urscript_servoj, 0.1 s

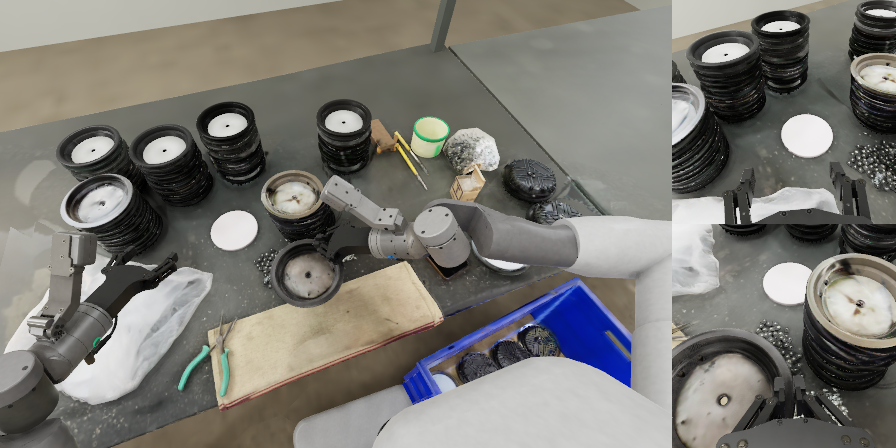R joints 76 50 -80 -119 95 38 -24, 448 19 148, 52 61 -59, 77 -64 1, 9. L joints -6 40 -25 -116 -26 61 -42, 489 318 191, 82 -40 -40, -44 -90 0, 72. Camera 129 86 714, 52 -17 -84, -31 -95 0
servoj([1.3264, 0.8706, -1.4028, -2.0800, 1.6628, 0.6611, -0.4240]) # right
rq_move(224) # right
servoj([-0.0975, 0.6994, -0.4278, -2.0318, -0.4483, 1.0713, -0.7386]) # left
rq_move(0) # left

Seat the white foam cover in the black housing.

servoj([1.2387, 0.9085, -1.4928, -2.1194, 1.4834, 0.5820, -0.3064]) # right
rq_move(255) # right
servoj([-0.2571, 0.7473, -0.1626, -1.9115, -0.4955, 1.0450, -0.6348]) # left
